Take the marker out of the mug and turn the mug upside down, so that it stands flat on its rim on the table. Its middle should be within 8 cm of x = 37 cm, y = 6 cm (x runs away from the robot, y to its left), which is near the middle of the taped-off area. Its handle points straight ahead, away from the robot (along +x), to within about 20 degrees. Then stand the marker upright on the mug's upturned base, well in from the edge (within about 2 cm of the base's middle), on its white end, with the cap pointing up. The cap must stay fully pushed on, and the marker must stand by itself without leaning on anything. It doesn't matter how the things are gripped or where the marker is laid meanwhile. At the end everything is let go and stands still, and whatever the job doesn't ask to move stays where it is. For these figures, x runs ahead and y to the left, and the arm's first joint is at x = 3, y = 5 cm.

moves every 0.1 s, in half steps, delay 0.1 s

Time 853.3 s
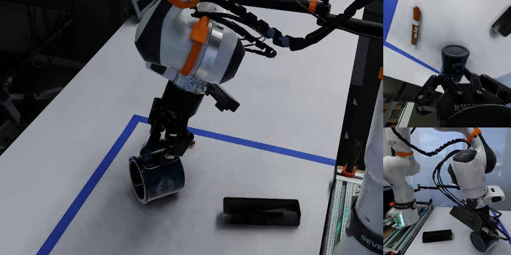C539 R479682449461590481545500411059e555535408

R502492494
R500492494
R500494494
R500496496
hold
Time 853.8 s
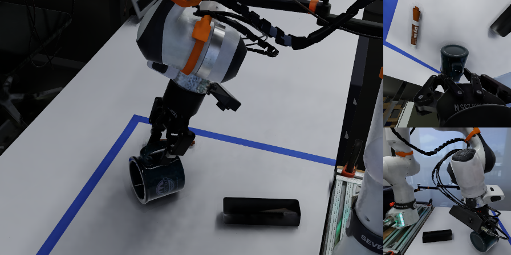C539 R479681448461590480545500411059e555535407

hold
hold
hold
R500502500500502500460
R500502500500502500460
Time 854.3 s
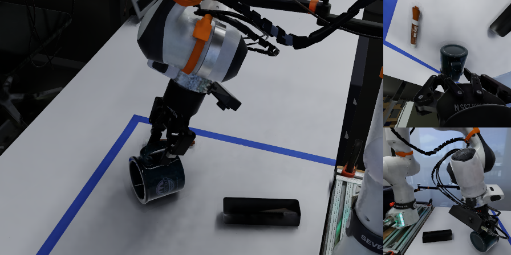C539 R479681448461590480546500411056e556535407

R498502500500502500460
R498500502500502500460
R498500502500502500464
R498500502500502500474
R498500502500502500476
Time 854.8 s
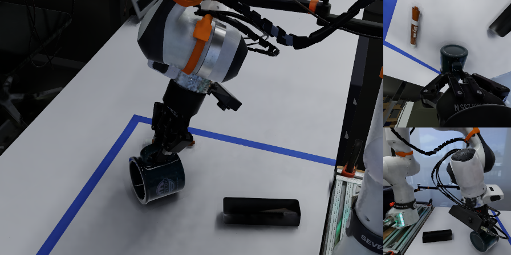C539 R480681448461590480546500411024e556535407

R498500502500502500476
R498482498500502498476
R498462496502502496490
R497442482507506485490
R495422466512510479490
R500420442518522471490
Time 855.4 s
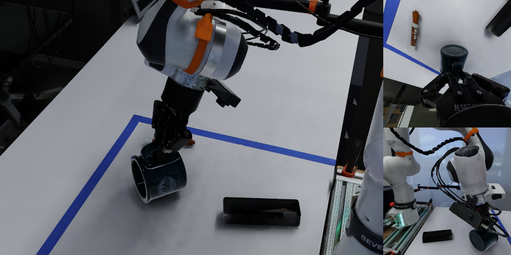C539 R480678447468593482543497410024e559534405

R508426423521530464490
R522444412521540462490
R531458409521546460490
R538470411517550457490
R540476417515550453490
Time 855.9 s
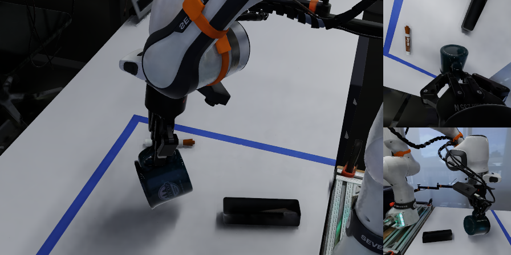C539 R484671429493600495519497402024e567531395

R537480429512550451490
R530482442508550451490
R518486451504548448490
R509490455500546446490
R495504462496542442490
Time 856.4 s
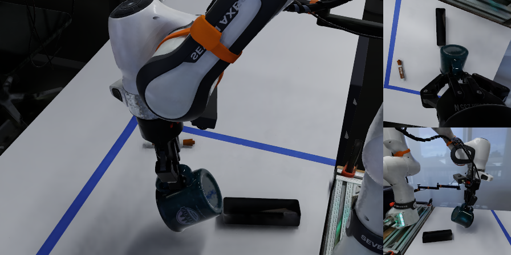C539 R493670416525597496487500401024e564532394

R484514467490538441490
R471526482488528443490
R461534493486520445490
R458536501486514451490
R458536505487510457490
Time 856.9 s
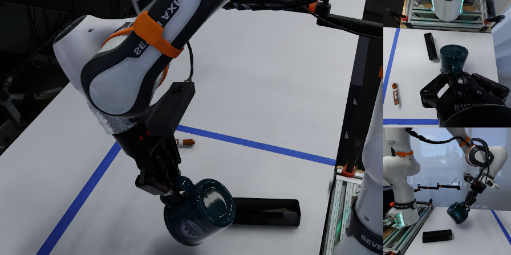C539 R492673412550585485472500404024e549537403

R463528509489506465490
R469520508492504471490
R476510506494500478490
R484500505497498486490
R488494503499498490490
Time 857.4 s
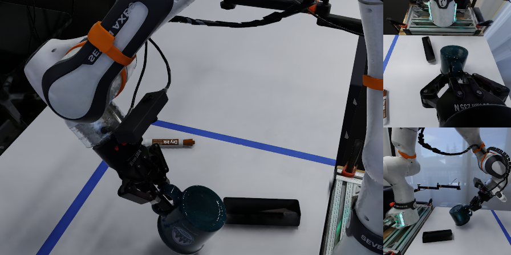C539 R488678412561576478468498405024e536546413

R494490502501498492490
R496490502502498494490
R496492502502496494490
R496494502502496494490
hold
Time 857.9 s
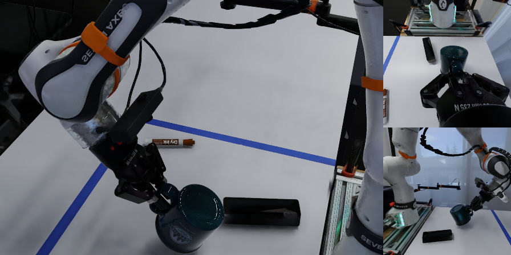C539 R487677412563575479469500405024e534547413

hold
R500504502
R502502502
hold
hold
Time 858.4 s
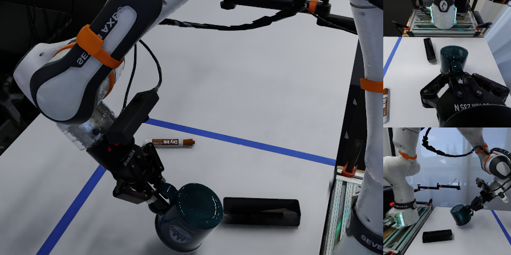C539 R487677413564574479469500405024e531550414

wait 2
R498516500498500496490
R496534502495500488490
R490552503492500479490
R482566505490502473490
R474568506487502465490
R468566506487502461490
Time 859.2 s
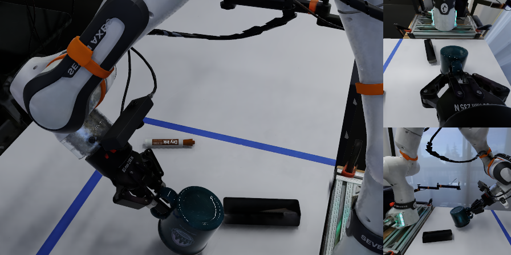C539 R487683413572565477469500405024e524558417

R464558507487502459490
R460556507487500459490
R462550505487500463490
R466546505488500467490
R472540502492502475490
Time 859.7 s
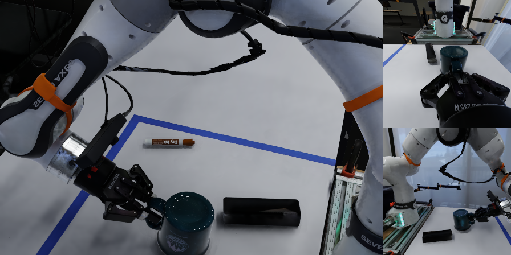C539 R483691415586542472469500405024e510581421

R478532502493502480490
R484522501495502486490
R488514501497502490490
R492508499
R496506498
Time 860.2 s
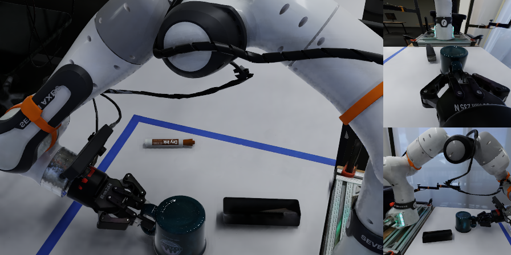C539 R481694415589536471469500405024e506592422

R498504496
R502504496
R502504496
R502504496
R502502496
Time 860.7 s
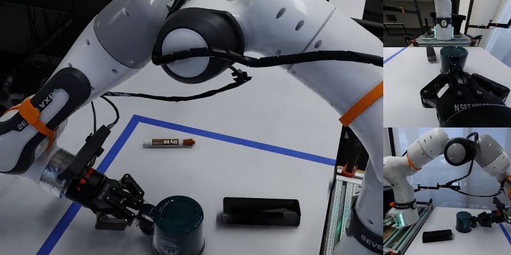C539 R480695415589534471469501405024e505594422

hold
hold
hold
R500500498498500502524
R500500498498500502524
R500500498498500502524
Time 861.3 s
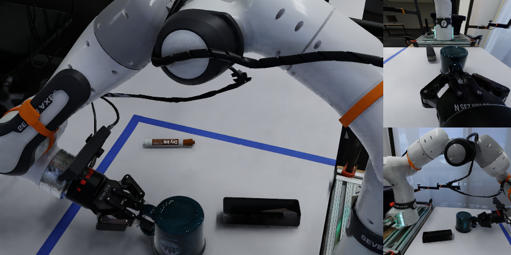C539 R481694415590534471469500405037e505595421

R498504498500500502516
R479490508500500502507
R457478515
R431458537503498510500
R410452557505496518500
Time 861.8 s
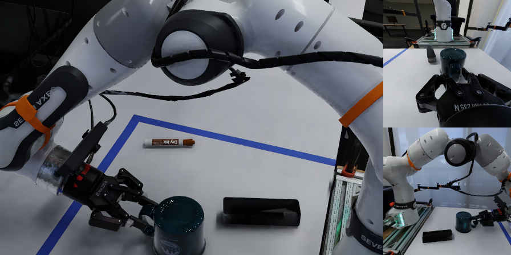C539 R477690416589534471469501405048e505594421

R432470587509490535500
R460490613514484549500
R496510631517480561500
R522512635517478567500
R546510633515476569500
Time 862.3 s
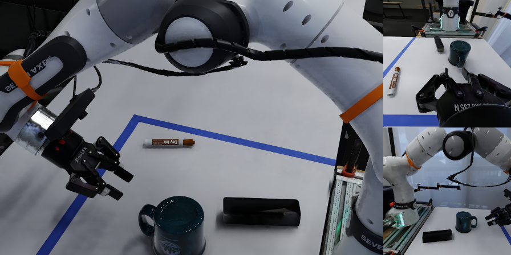C539 R465688438574565481475500403048e512581423

R563508626515474569500
R573508617513474569500
R578510608513472569500
R576512605511472571500
R572510603511472571500
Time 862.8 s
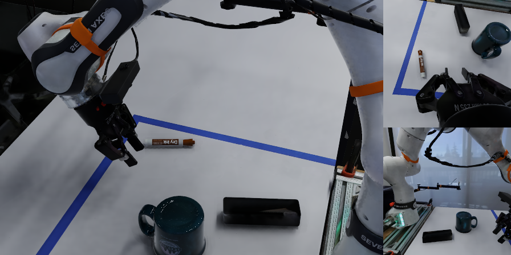C539 R470690460544589491484498401048e528560427

R566508599509472572500
R557506596509472570500
R548504581507476564500
R537502565504478556500
R523498542503480544500
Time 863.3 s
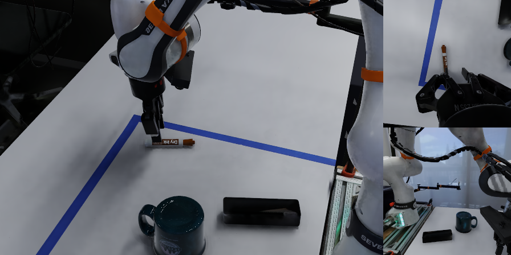C539 R480693482505600498495498400048e544549430

R510496527505482536500
R499494508504486524500
R494492494505490514500
R491492489505492510500
R489490487505492508500
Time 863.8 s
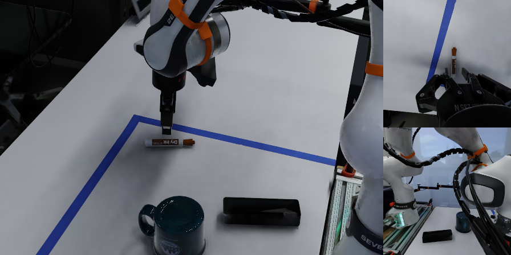C539 R482694486493600498500498400048e550547433

R491490489504492506500
R495490492504492506500
R498492494504494506500
R502494496
R504498498
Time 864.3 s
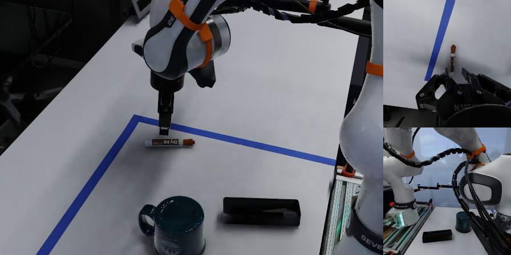C539 R481693485490599500503500400048e550547432

hold
hold
R496502500
R496502500
R496502502
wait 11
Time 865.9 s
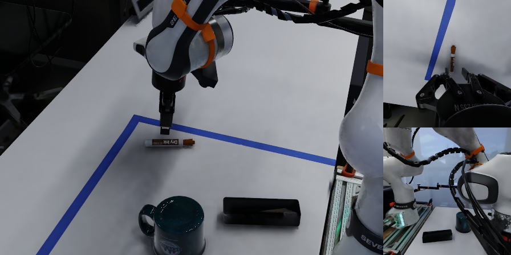C539 R481692485489599500503500400048e551547432

hold
R506526500
R512546501
R512564501
R508574501
R502564502
R496550504
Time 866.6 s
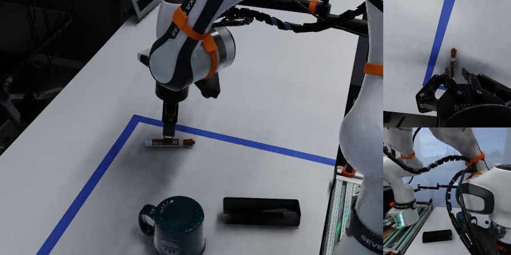C539 R483703484489599498501499400048e548551436

R494530506
R495518508
R497508508
R498502506
R500500506
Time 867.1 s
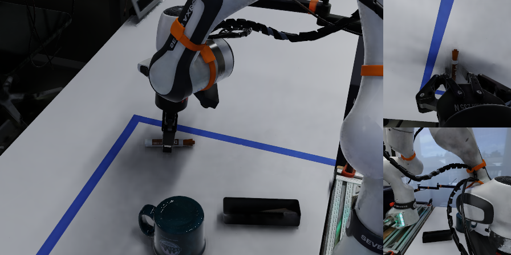C539 R482706485489599498502498400048e546554439

R502500504
hold
hold
hold
hold
